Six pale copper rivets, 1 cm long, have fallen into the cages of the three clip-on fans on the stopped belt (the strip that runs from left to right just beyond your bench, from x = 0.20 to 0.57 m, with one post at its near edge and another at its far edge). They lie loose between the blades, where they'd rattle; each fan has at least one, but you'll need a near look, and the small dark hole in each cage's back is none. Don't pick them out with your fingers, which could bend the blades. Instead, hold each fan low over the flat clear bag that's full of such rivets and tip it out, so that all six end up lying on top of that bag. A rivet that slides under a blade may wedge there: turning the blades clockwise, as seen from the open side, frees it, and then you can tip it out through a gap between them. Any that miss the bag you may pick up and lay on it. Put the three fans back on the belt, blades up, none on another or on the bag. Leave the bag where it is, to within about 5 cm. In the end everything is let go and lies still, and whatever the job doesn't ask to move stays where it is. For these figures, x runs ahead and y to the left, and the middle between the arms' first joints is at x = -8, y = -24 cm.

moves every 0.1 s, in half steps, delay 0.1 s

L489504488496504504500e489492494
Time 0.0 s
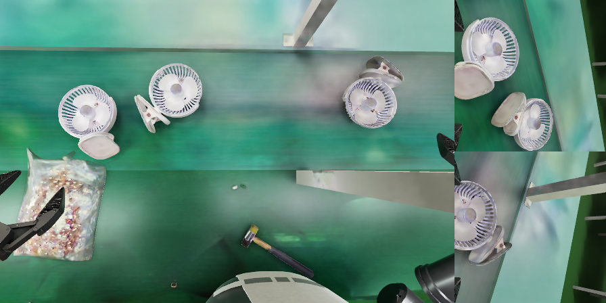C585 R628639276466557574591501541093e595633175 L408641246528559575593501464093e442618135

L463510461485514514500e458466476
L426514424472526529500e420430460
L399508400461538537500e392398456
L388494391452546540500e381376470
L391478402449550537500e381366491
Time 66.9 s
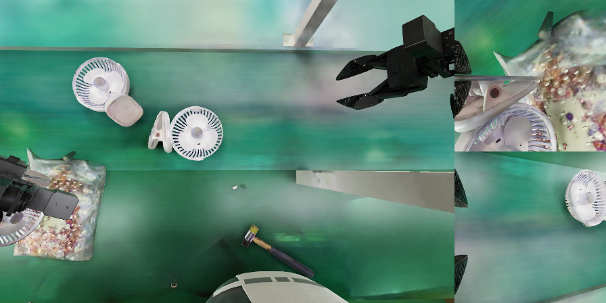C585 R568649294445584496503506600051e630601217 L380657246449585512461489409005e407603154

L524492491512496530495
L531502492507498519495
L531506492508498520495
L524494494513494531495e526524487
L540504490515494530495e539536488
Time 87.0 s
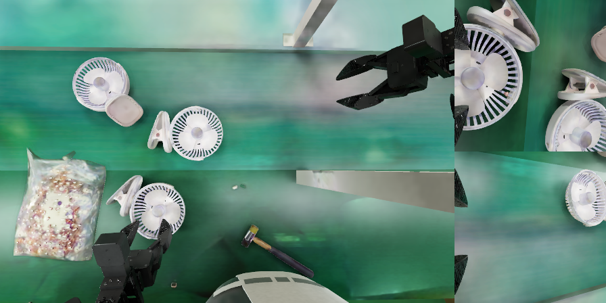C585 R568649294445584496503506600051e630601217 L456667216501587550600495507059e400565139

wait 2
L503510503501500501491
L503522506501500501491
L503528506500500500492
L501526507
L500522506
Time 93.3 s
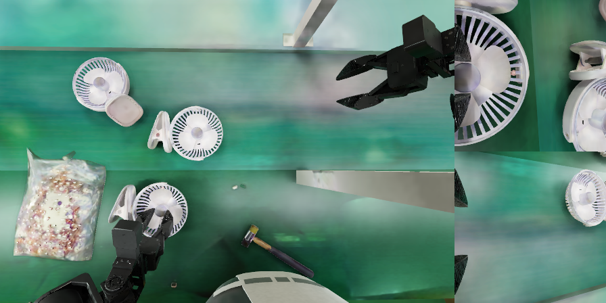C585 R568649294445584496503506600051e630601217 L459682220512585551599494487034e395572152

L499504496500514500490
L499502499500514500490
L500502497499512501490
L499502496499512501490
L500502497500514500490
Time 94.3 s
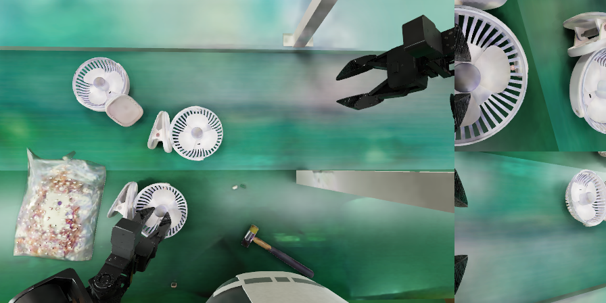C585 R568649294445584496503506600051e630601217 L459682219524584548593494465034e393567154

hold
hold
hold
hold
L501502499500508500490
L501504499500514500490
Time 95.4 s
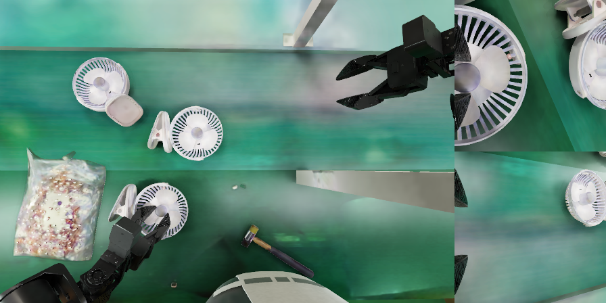C585 R568649294445584496503506600051e630601217 L460682220532584544586494449034e393565154

L497502497500516500490
L497502497500516500490
L497502497500514500490
L497502497500514500490
L499502499500516500490
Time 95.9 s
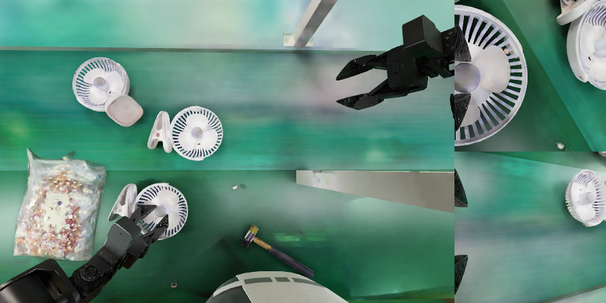C585 R568649294445584496503506600051e630601217 L460682219538583540578494438034e393563155

L499502499500516500490
L499502499500516500490
L499502499500516500490
L499502499500516500490
L499502499500510500490
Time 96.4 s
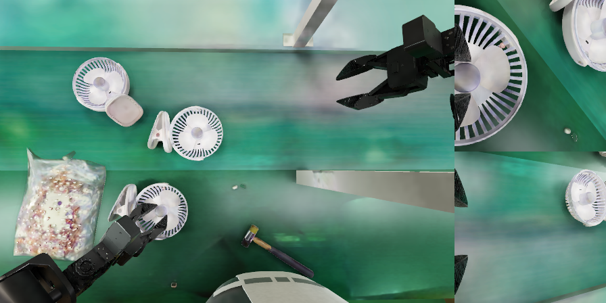C585 R568649294445584496503506600051e630601217 L460682219544583534569494428034e392563156

hold
hold
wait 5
L499502499500508503490
L499502499501516501490
L499502499500520500490
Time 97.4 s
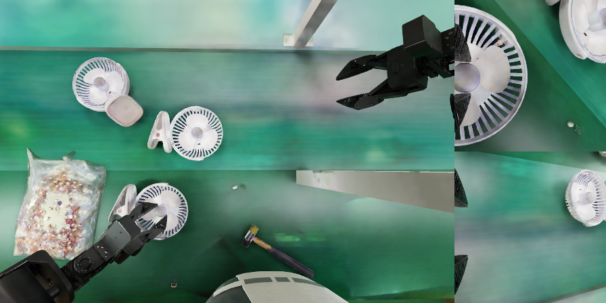C585 R568649294445584496503506600051e630601217 L460682219546583532563495423034e392562158

L497502497500518500490
L499502499500518500490
L499502499500518500490
L499502499500520500490
L499502499500520500490
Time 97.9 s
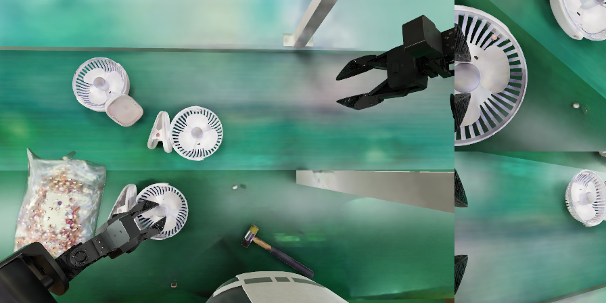C585 R568649294445584496503506600051e630601217 L460682219551583524549495413034e391562160

L499502499500518500490
L499502499501518501490
L499502499501520501490
L499502499500520500490
L499502499501518499490
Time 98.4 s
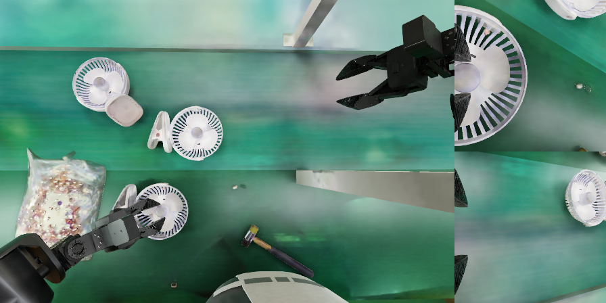C585 R568649294445584496503506600051e630601217 L460682219554583515533496406034e391563163

L499502499501518499490
L499502499500520500490
L499502499500520500490
L499502499500518500490
L499502499500518500490
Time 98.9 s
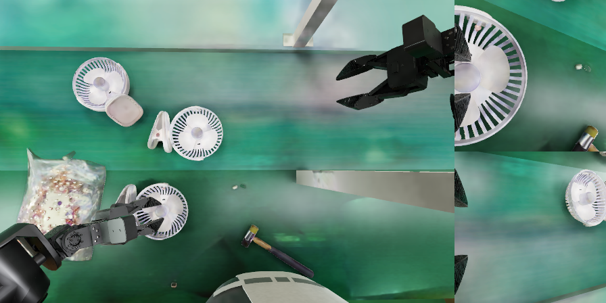C585 R568649294445584496503506600051e630601217 L460682219557582507517496401034e390564167

L499502499501520501490
L499502499501520501490
L499502499500520500490
L499502499500520500490
L499502499500520500490
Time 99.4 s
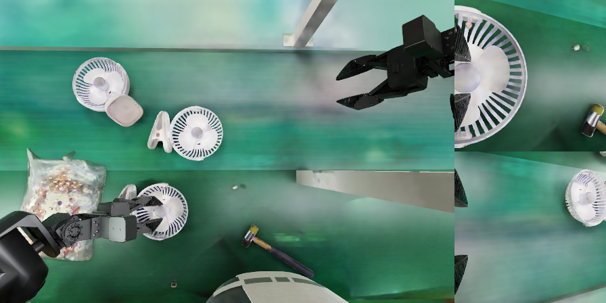C585 R568649294445584496503506600051e630601217 L460682219557582497499497400034e390565171

L499502499500518500490
L499502499501518501490
L499502499501520501490
L499502499500512500490
hold
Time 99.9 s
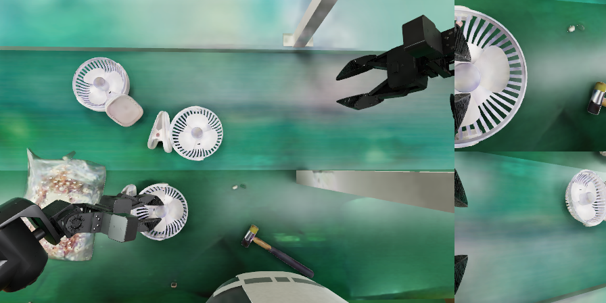C585 R568649294445584496503506600051e630601217 L460682219556582489484498401034e389566175

hold
hold
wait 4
L499502499500500500514
L499502499500500500511
L500502497500500500509
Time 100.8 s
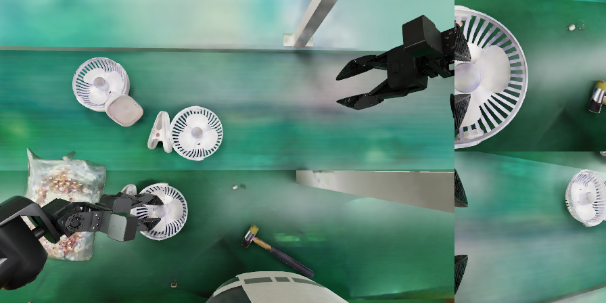C585 R568649294445584496503506600051e630601217 L459683219556582490484498401041e389566176

hold
hold
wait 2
L501480501
L501460504
L499470520501498501483
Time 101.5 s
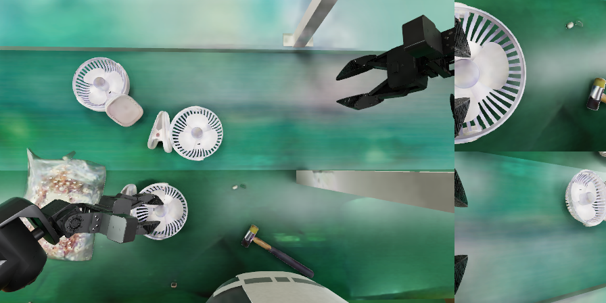C585 R568649294445584496503506600051e630601217 L460679218556582489484497401043e389566175

L499488531501496501483
L501496533501496501486
L499498531501496501495
L498500530
L496500528501496501500
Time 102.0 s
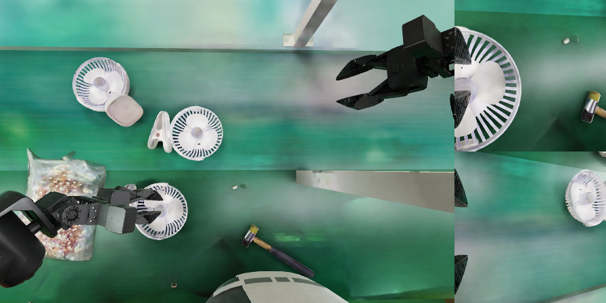C585 R568649294445584496503506600051e630601217 L460678225556582491487498401027e389566175

L496500525
L499500523501496501500
L499500523
L499498520
L498500518500498503500
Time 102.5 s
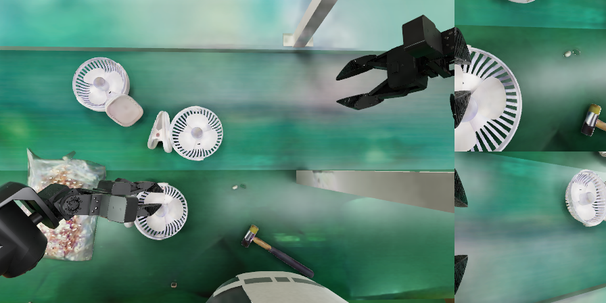C585 R568649294445584496503506600051e630601217 L461678229556583493489498401027e389567178

L495500515
L498498510
L498498510500498500492
L498500510500498500492
L498500513501498501494
